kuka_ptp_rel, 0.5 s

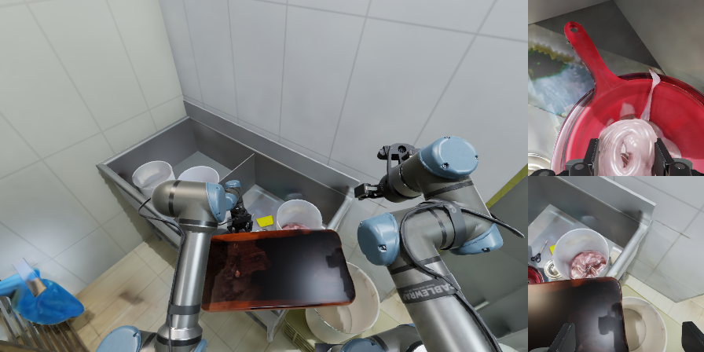R joints -73 -54 -112 -79 82 16, 372 -368 777, 45 -1 -89, -1 -100 1, 88. L joints -94 -151 -80 -69 79 -210, 560 81 167, -52 -16 -84, -45 88 11, 47. Camera -84 -68 1323, 69 4 -72, 5 -100 0

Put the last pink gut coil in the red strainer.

L: PTP_REL {A1 1.89, A2 -6.80, A3 -3.21, A4 8.66, A5 0.50, A6 -0.02}
L: GRIP(6.3)
